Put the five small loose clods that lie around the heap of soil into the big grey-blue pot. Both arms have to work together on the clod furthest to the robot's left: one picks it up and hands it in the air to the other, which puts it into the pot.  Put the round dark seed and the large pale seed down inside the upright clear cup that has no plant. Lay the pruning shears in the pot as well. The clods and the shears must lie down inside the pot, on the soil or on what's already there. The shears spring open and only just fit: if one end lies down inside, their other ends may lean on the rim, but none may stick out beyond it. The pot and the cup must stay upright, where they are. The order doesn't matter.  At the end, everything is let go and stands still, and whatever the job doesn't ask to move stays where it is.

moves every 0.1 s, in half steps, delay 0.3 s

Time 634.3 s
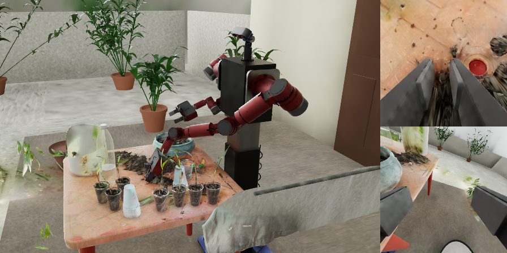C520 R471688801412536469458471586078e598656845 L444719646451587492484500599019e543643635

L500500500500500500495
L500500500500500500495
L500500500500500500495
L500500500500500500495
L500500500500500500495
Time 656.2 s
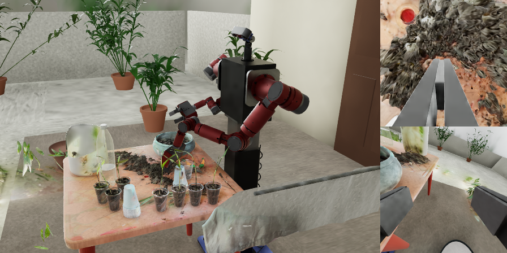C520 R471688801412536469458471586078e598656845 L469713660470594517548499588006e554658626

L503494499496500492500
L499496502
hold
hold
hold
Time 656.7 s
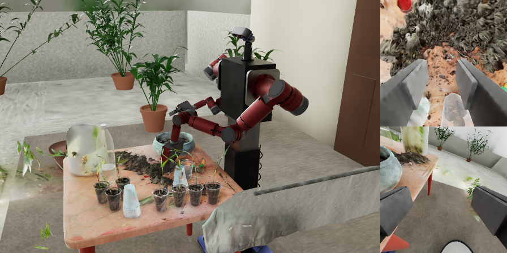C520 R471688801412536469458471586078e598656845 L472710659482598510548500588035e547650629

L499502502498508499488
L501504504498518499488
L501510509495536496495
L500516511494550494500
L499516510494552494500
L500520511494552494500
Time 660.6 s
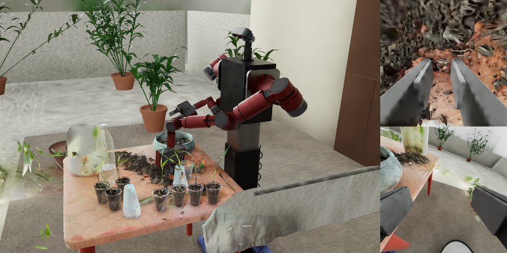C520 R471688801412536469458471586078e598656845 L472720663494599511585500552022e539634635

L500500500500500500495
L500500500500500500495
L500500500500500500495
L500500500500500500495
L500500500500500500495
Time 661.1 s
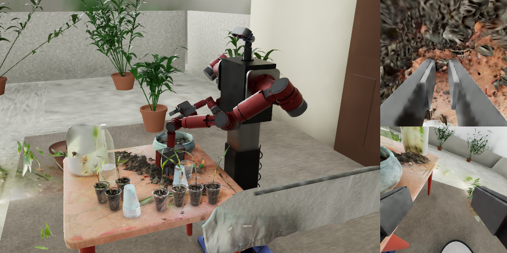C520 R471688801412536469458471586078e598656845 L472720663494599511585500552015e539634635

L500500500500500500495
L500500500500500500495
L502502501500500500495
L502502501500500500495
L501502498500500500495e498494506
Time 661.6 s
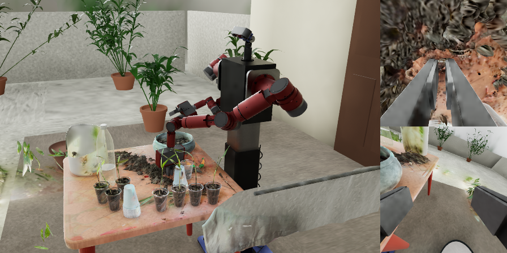C520 R471688801412536469458471586078e598656845 L472720663494599511586500552008e539634635

L501500498500500500495e498492506
L501500498498500499507e498492506
Le497492509
hold
hold
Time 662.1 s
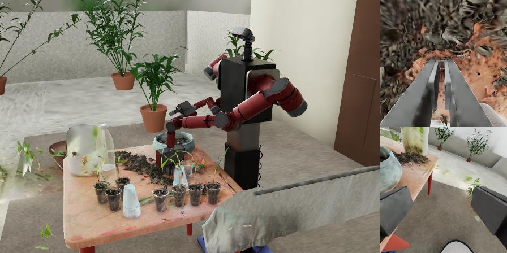C520 R471688801412536469458471586078e598656845 L472720663494599511586500551006e539635635

hold
L503502497501484498500
L504502495500466500500
L505502491500446500500
L510502489500432500500
L510502489500428500500
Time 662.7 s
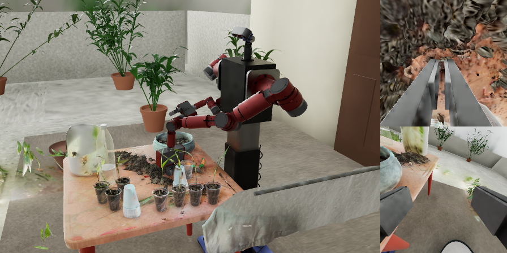C520 R471688801412536469458471586078e598656845 L472720662493599510581500559006e540636634

L508504490500426500500
L505502491500438500500
L506502494500452500500
L504502495500468500500
L503502499500482500500
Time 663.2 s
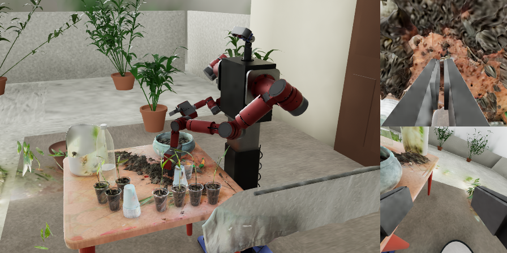C520 R471688801412536469458471586078e598656845 L474720659489599503528500596005e544645631

L501500498500492500520
L500500500500498500520
L500500500500498500507
hold
L500490500
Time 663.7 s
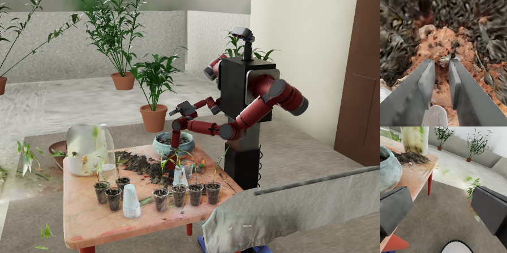C520 R471688801412536469458471586078e598656845 L475720659488599501507500600021e545647631

L500482500
L493478502500522500500
L490476503501546503500
L486480504503568503500
L486490504501584503500
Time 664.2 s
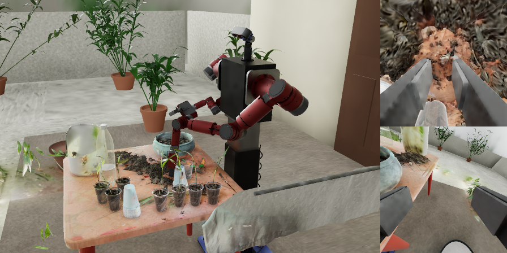C520 R471688801412536469458471586078e598656845 L475718659488599501511500599025e545647631

L485492501501576504500
L489494500501562504500
L494496498501532503500
hold
Le501502509
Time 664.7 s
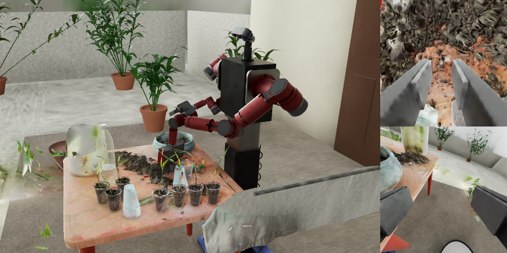C520 R471688801412536469458471586078e598656845 L472715661490599511570499571025e542642628

Le501502509
L501500504
hold
hold
hold
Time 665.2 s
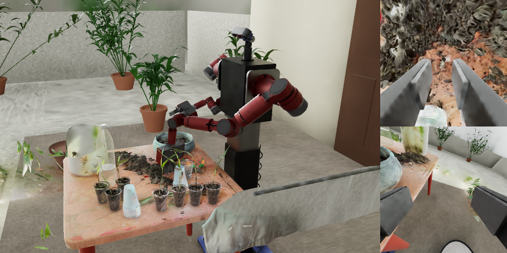C520 R471688801412536469458471586078e598656845 L471714660490599512576500565025e542641628

hold
hold
L500504500498500499494
L500506500499500497494
hold
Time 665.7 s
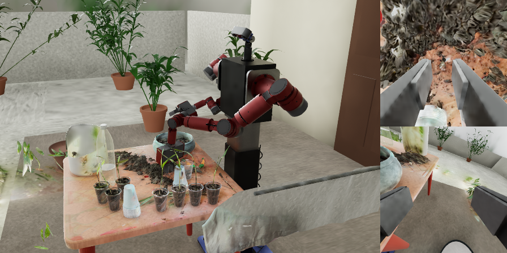C520 R471688801412536469458471586078e598656845 L471714660490599512576500566025e542641628

L500502500498500499500
L500504500
L499504502
L499504502498498499500
L500504500
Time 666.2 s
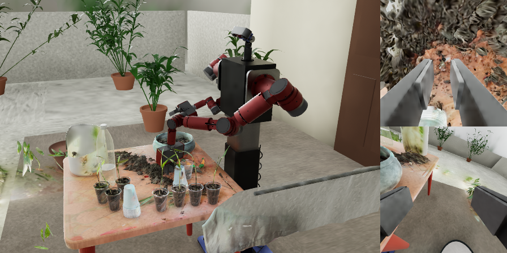C520 R471688801412536469458471586078e598656845 L472715660491599511576499565021e541639630

L499504502
L500504500499500497500
L500504500
L499502502
L499504502
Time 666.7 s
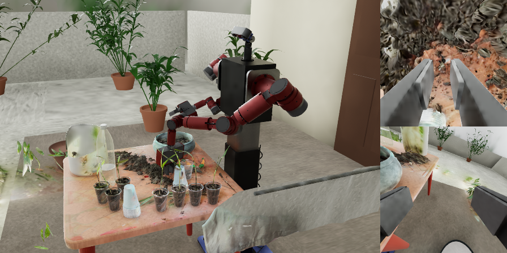C520 R471688801412536469458471586078e598656845 L472717660492599510575500566021e541639631

L499504502498500499500
L500504500
L500504500
L500504500
L499504502
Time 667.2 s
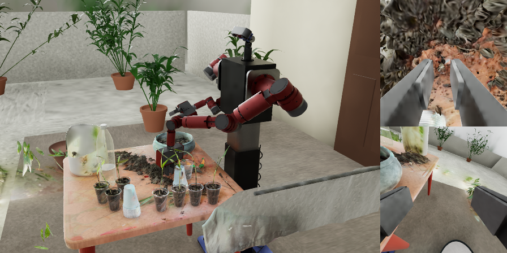C520 R471688801412536469458471586078e598656845 L472718661493599509575499566021e540636633

L499504502e497488509
L500504500e495488507
L501504498e497490509
L501504498e498490512
Le498488512
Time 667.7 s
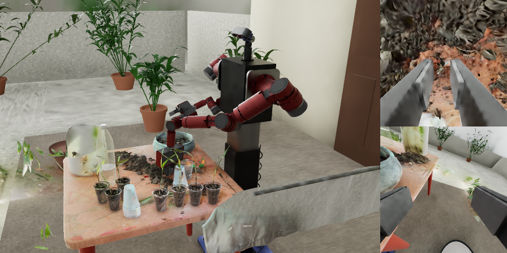C520 R471688801412536469458471586078e598656845 L472719661493599509575500566021e540636634

L500504500e495486513
L498504499e497486516
Le497488516
L499502502e498488512
Le497490509
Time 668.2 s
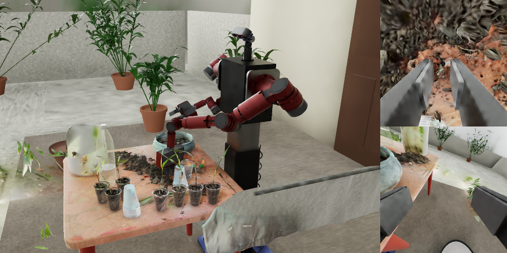C520 R471688801412536469458471586078e598656845 L472720661493599508575500566021e539635634

hold
L500500500
hold
hold
hold
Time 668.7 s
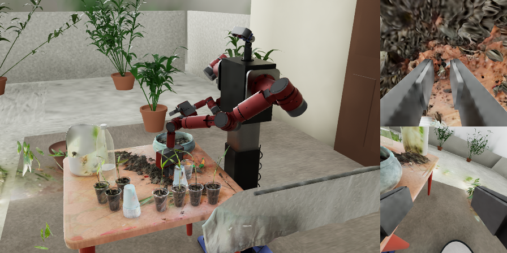C520 R471688801412536469458471586078e598656845 L471720661493599509575500566020e539634635

hold
L500500500500500500481
L500500500500500500481
L500500500500500500492
L500500500500500500492
L500500500500500500492
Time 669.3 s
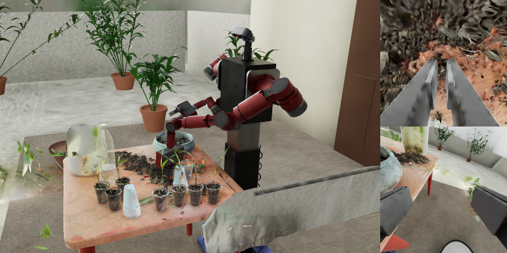C520 R471688801412536469458471586078e598656845 L471720661493599508575500566010e539634634

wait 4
L500486500
L500472500
L500448513503500503492
L500426525508500507492
L500432559518502515492
L502442592524504521492
L508450611530504523492e535562516
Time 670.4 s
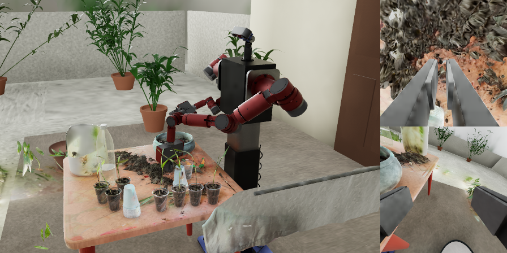C520 R471688801412536469458471586078e598656845 L471711663492599510575500566010e540637631

L509454620532504524492e538562530
L511454627534504525492
L510452624532504524492
L508458615530504523492
L508464611528504523492
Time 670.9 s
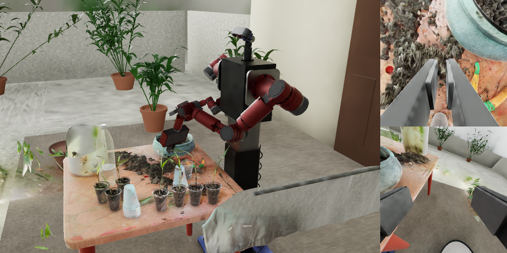C520 R471688801412536469458471586078e598656845 L472695690472589535577500563010e547650632

L502498590522502516492e534528548
L496528571516502510492e528520546
L490558552508502503492
L484576535
L486558521
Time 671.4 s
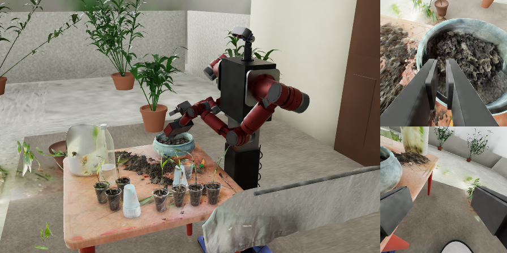C520 R471688801412536469458471586078e598656845 L472689717457571556579500561010e555659641

L493536513
L498516506500500500514
L499504502500500500511
hold
hold
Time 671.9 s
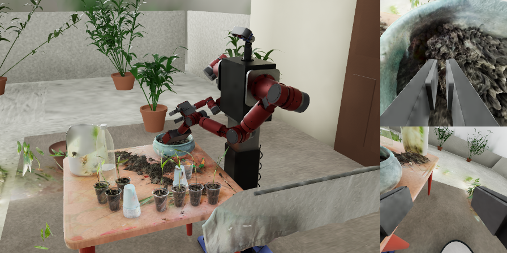C520 R471688801412536469458471586078e598656845 L469702724457570557580500560013e556658647

hold
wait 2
L504486495
L508474490
L512450470501494498500
L517428451499488496500
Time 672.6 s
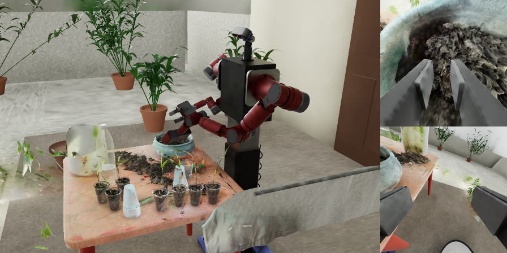C520 R471688801412536469458471586078e598656845 L469702724457570557580500560021e556658646

L513442420500472487517
L508462397500458481517
L500496379498448476505
L492518370497440473500
L493526368497436471500
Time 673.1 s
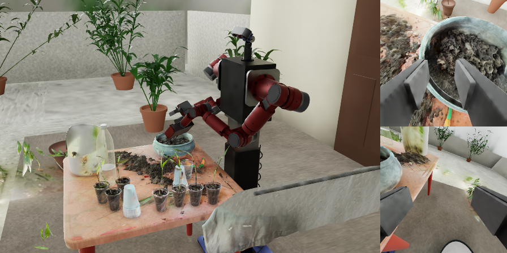C520 R471688801412536469458471586078e598656845 L472688710454573550569494572036e558661642

L493528368499436472500
L492528370497436471500
L491526368498436470500
L491524370497436471500e464468468
L491524368497436471500e459460460
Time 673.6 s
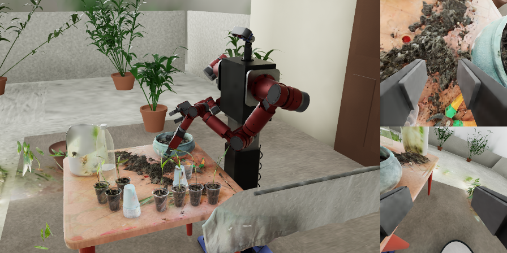C520 R471688801412536469458471586078e598656845 L471694675455587520514485598039e559662639

L491524363495436471500
L491524370497438471500
L491526391497450478500
L492528408496458482500
L496528446498474489500
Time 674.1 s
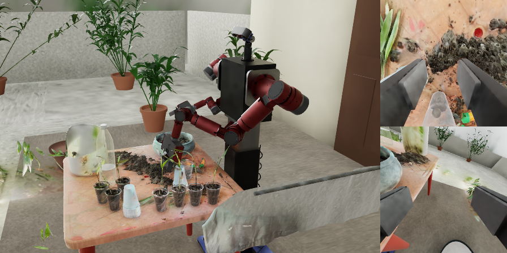C520 R471688801412536469458471586078e598656845 L470702639477597496452492587039e550653633

L497522473499490496500
L500514489
L499502496
hold
hold
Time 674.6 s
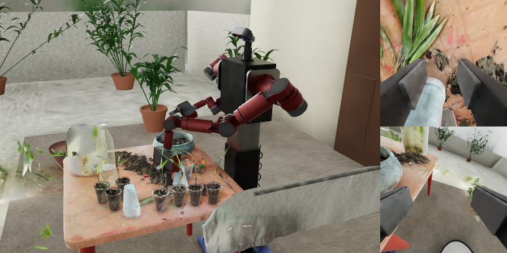C520 R471688801412536469458471586078e598656845 L468709624490599491431500572039e543641628

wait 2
L502518501
L502536501
L503542499
L501538496
L501526498
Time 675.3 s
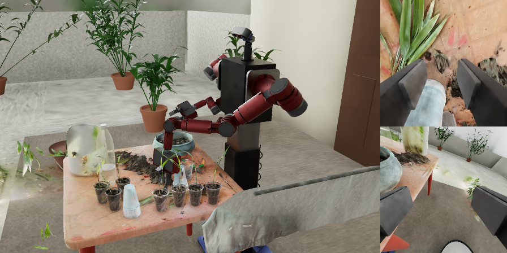C520 R471688801412536469458471586078e598656845 L468711623490599491431500572039e542641627

L501518498
L499510497
L501504498
L500502500500498500462
L500502500500498500462
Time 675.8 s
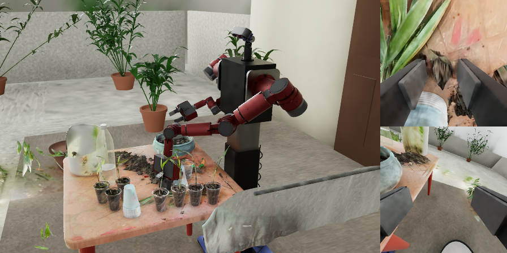C520 R471688801412536469458471586078e598656845 L468719623490599491431500572039e542640627

L500500500500500500479
L500500500500500500481
L500500500500500500481
L500500500500500500481
R491494490500500500476 L500484500
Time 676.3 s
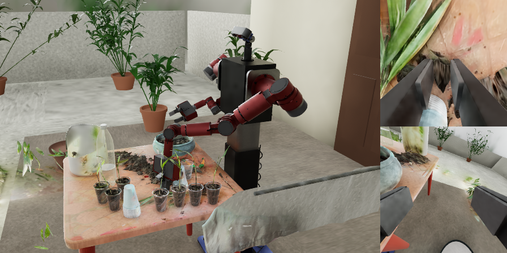C520 R471688801412536469458471586078e597657845 L468720623490599491430500571020e542640627

R479490480500500500476 L499470502
R458476451497500497491 L498444523505508510490
R440464430496500494500e363566554 L501422540509514518490
R436456405487498483500e308578539 L505428578516524533490
R438456392480498472500 L503430607522534546490
R449454378470500460500 L510440622527536550490
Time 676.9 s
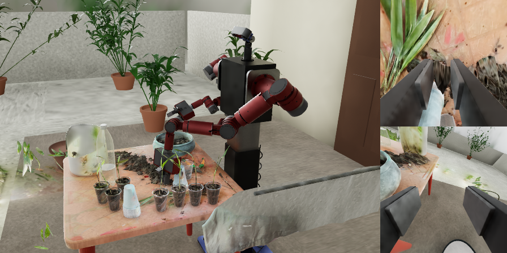C520 R465686795413539470459474587056e585664846 L468709626486599493433496574021e546646629

R461458374461502448500e305544373 L511444625526538552490e579576515
R475462379458502443500e336514370 L511446625524540553490e576566506
R484470393459504441500 L513446621522540552490
R495476399457506441500 L512446623525538551490
R503484406458504439500 L513448621525538549490
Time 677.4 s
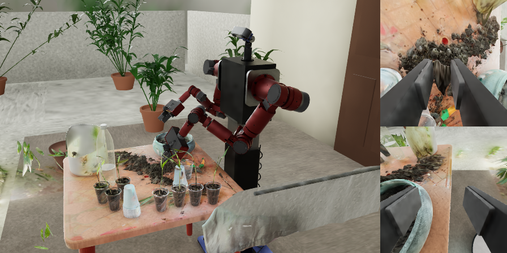C520 R454680767434563459458514590056e538680832 L468690655446581524472456585021e564667635

R509490412459504437500 L506462604520532539490
R513492415459506437500 L497474586515526531490
R516494419459506437500 L490490558508514520490
R517496421459504435500 L487504531504506508490
R518496419459504435500 L492504516
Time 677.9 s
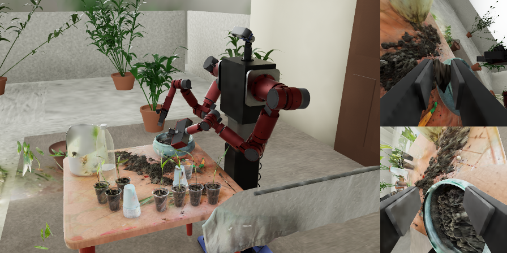C520 R455677742473571435487564575056e518676806 L469676686432544559524438575021e577676636

R519496422461504436500
R519498422461504436500
R519498422459504435500
R519498428462504440500
R517498434467504444500
